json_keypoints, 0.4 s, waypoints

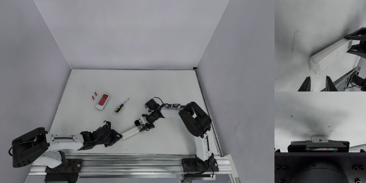R 226 -46 17, -34 69 -63, -90 -45 -1, 35. L 157 85 41, 28 -63 -73, 30 -66 69, 25. Camera -116 -25 964, 56 -1 -83, -1 -100 0
{"right": {"points": [267.3, -129.0, 93.1, 251.1, -33.4, 17.1, 201.6, -58.0, 16.8]}, "left": {"points": [123.5, 160.5, 128.2, 163.3, 70.4, 56.1, 150.0, 100.0, 25.6]}}

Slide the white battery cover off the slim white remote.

{"right": {"points": [264.1, -126.0, 91.2, 232.5, -39.9, 13.2, 214.6, -48.8, 13.1]}, "left": {"points": [125.1, 160.2, 111.6, 169.9, 68.5, 44.6, 156.2, 95.6, 12.9]}}
